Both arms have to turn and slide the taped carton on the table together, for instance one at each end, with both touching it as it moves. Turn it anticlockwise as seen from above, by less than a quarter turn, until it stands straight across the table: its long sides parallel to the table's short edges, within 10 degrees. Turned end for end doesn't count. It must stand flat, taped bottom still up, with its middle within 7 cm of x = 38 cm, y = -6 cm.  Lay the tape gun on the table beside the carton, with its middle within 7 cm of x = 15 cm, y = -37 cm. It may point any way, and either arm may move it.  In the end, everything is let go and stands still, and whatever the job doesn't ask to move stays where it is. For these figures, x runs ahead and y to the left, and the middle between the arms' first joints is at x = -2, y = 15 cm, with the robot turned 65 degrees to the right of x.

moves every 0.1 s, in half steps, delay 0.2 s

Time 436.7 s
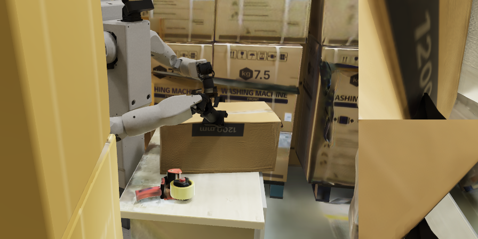C519 R552649662555569547577480439000e419645627 L547649736518585450501551586000e502626863

R487496563503486503500 L502506523500502508500
R485498570500486503500 L497502530499504514500
R481498593493482504500 L500500554502508520500
R481496593497482506500 L505504550503504516500
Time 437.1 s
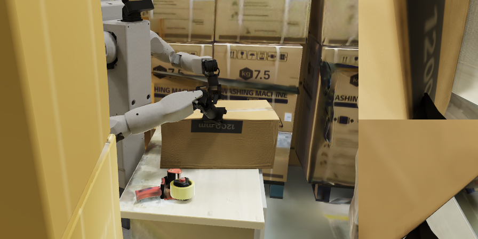C519 R551649670552572546580478444000e422645628 L550649744510587451499549587000e500620868

R480494594498482504500 L502510550503504516500
R478494595497482503500 L497504554503508521500
R477492591498482504500 L499504547503506516500
R477492591500482506500 L501506545503504516500
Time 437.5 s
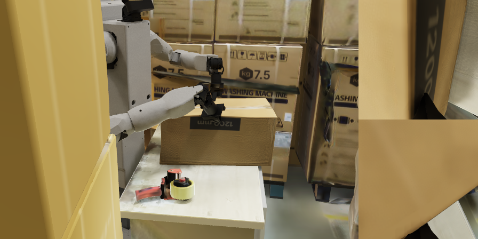C519 R549650682548576543584475452000e426644628 L551649756497589455497545589000e497617872

R476492595498480504500e530504521 L498502551502506520500
R476494589500482503500e526508522 L496500544502506517500
R476492592501482504500 L499502544504506513500
R471492593498482504500 L494498546503508519500
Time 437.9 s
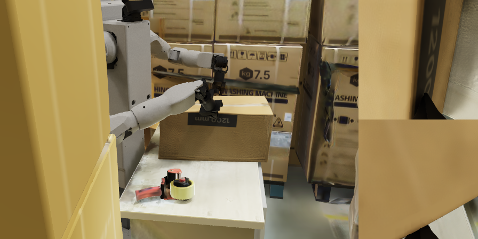C519 R547650694543579543588474459000e430643630 L553650768487591460495540592000e494614875

R472494585500482506500 L494498538501504516500
R472490588501482504500 L497500538502504514500
R473492581501482504500e526510528 L490498533501506516500e498472513
R471494584501482504500e525512531 L490498533501506516500
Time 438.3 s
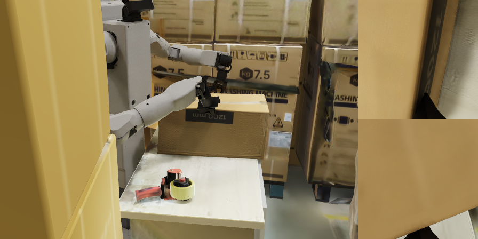C519 R544650704539582542590474465000e434643632 L553650777477591465496535594000e493610877

R477492567506486503500 L494498517500504508500
R479492557504490502500 L492496510497502508500
R479492551503490503500 L488494505495502510500
R481492550503490503500 L490494504497502508500
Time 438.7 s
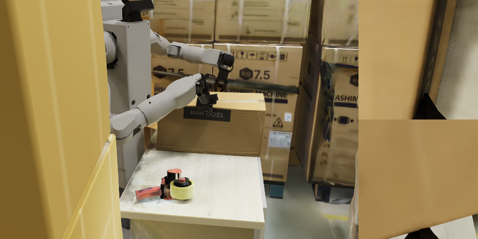C519 R542650711536583542592475471000e437644635 L553650784471590469496531595000e493607879

R480494534506490503500e502514520 L493496501496502504500
R484492518507492502500e494516517 L496494501494502503500
R484496515507494502500 L496494504494500503500
R487494506504496502500 L498494507494498503500
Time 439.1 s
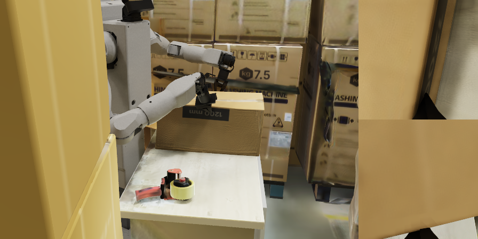C519 R541650714534583543593475474000e438645636 L553650787468590470497531595000e493606879

R486496502 L498498510
R487496495 L499502514
R492498494e491512511 L499502514
R496500498e494514514 L499502511
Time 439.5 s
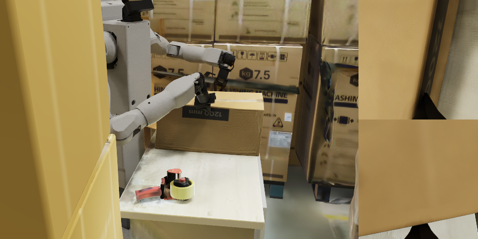C519 R539649714533583545594476475000e436646637 L553649788467588467496534594000e491606880

L500504506
R498502507 L498504504
L498502504
L500502503
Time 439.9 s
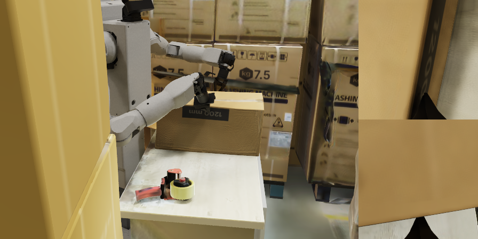C519 R538649713532583545594477475000e435647638 L553649788467588467496534594000e491607880

L500502503
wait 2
R487506474494496503500 L512494513
R474514448490492507500 L524486527
R465520426485492508500 L531482534
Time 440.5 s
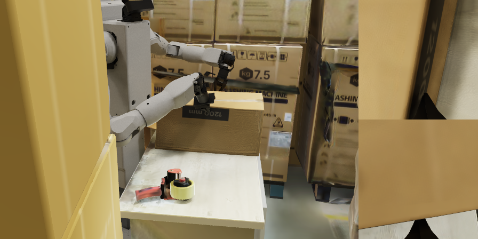C519 R538649713532583546594477477000e434646636 L553649789467588467497534594000e490606880

R482512441490498504500 L519490521
R481508444491498502500 L519486515
R473510443493496504500 L526478517
R465514429491494505500 L533472519
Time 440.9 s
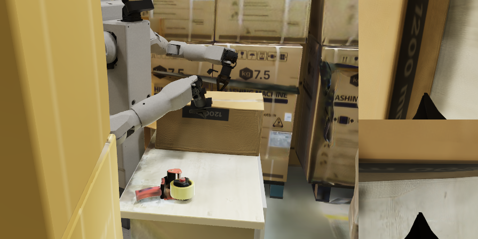C519 R533653702527587541596479482000e429643629 L558646795467588467496534594000e491605880

R479512444491498505500 L526480514
R480510445493500504534e474468459 L522480507501502499540
R476506441494498503534e468464456 L527474508500502500540
R465510423491496505526 L532468509500500500540
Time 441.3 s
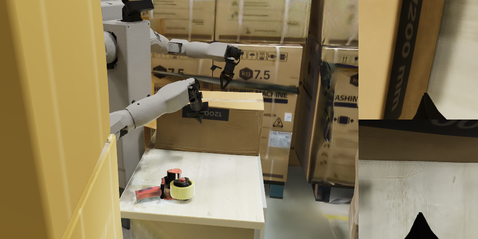C519 R526656692522590538597482487017e422639622 L563641798467588467496534594019e495601880

R477508439493500504506 L525476507501500499540
R478510447494500503500 L521478502503500500540
R473510443494496503500 L522476504501500501533
R465514429493496504500e454460458 L529470506501502501516
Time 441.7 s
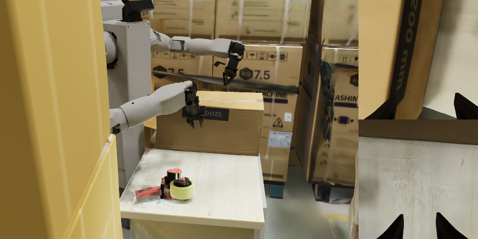C519 R522658682519592535598484489032e416635616 L568636799468588466496534594073e498596880

R476510444496500504500e466462463 L524478503501502499505
R477508442494500503500 L506498497
R475506439494498503500 L494508497
R467514428493498504500
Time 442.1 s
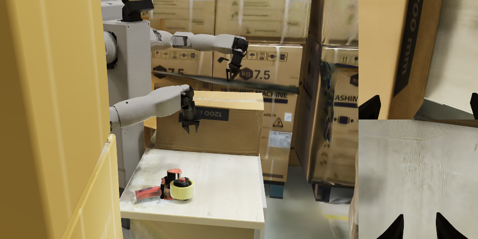C519 R516661672516593533599486492032e409630611 L573631800468589467497534594089e502591880

R476510444494500503500
R474510448496500504500e467470476
R469514445e462466476
R461516427494498505500
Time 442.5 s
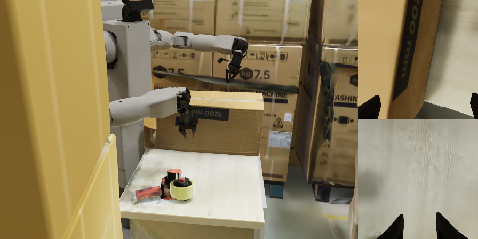C519 R512662662514594531599487494032e403626607 L572632800467589467497533594089e502591880

R477506439494502503500
R479508444494500503500
R473510443494498503500
R462516432494498505500
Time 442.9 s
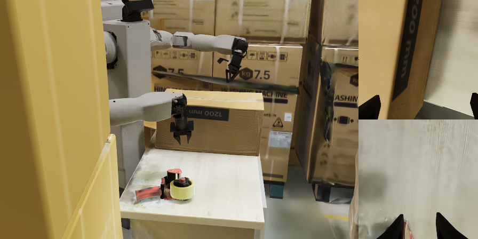C519 R506665652511595529599490496032e396621604 L572632800467589467497533594089e502591880

R470512446496500504500
R471514448496500504500
R467516443496500504500e467472487
R461518436497498506500e461468487
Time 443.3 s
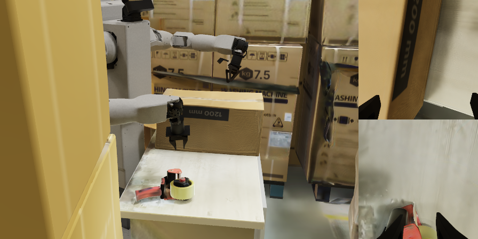C519 R501668642509596526600491498032e390617602 L572632800467589468497533594089e502591880

R470512443496500504500
R474510445496502504500
R470512443496498504500
R465516440496498504500
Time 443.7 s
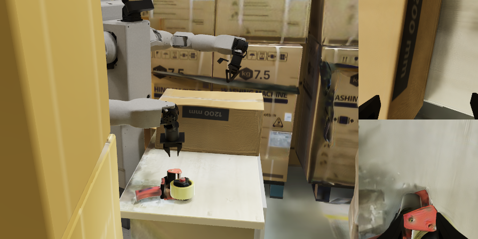C519 R494671632505597524600495499032e384613601 L572632800467589468497533594089e502591880

R470512446
R474512459497500503500
R478514466497500503500
R479512468497500503500
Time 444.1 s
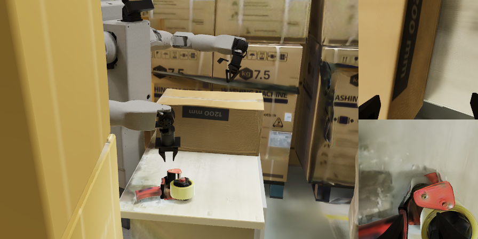C519 R489673622504597523600496500032e380611600 L572632800467589468497533594089e502591880

R482510471
R483510472497500503500
R487508480
R488506484
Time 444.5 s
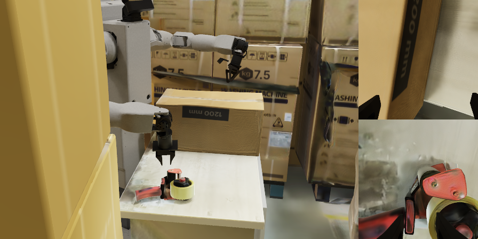C519 R486675618503598522600497501032e378610600 L572632800467589468497533594089e502591880

R488506484500500503500
R487506482
R488506484497500503500
R491504490
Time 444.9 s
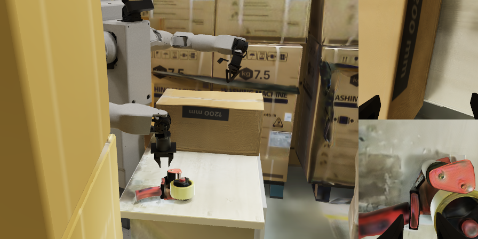C519 R485676615502598521600498502032e376609600 L572632800467589468497533594089e502591880

R495504494
R496502496e500490497
R496500496e499490496
R499496493
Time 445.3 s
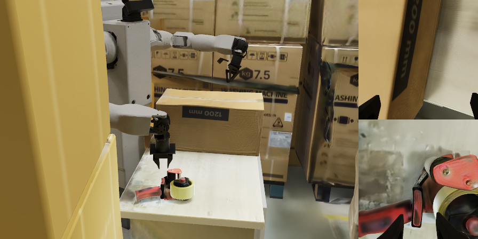C519 R483678615500598521600500502032e376609600 L572632800467589468497533594089e502591880

R506490492
R502498496
R497504500
R497504503
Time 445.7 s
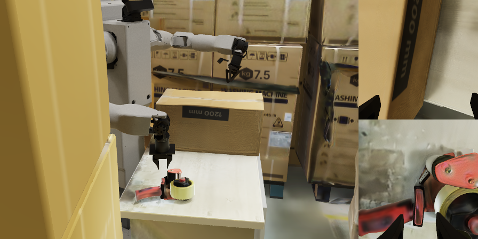C519 R484677614501598520600498502032e376608600 L572632800467589468497533594089e502591880

hold
hold
hold
hold
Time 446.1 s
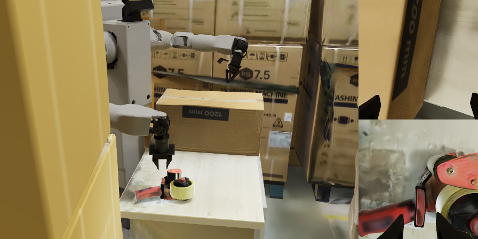C519 R483677614501598520600499502032e376608600 L572632800467589468497533594089e502591880

hold
R501530507500504500500
R501560513500506500500
R498552513
R495552515
R500550506
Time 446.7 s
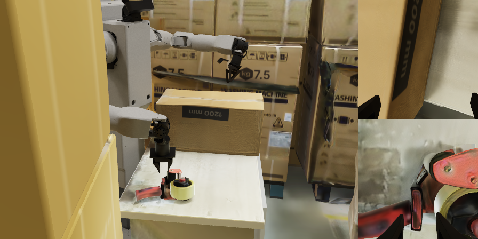C519 R484684615501598520600499499032e377610600 L572632800467589468497533594089e502591880

R503548500
R500546503
R497534506
R497524506
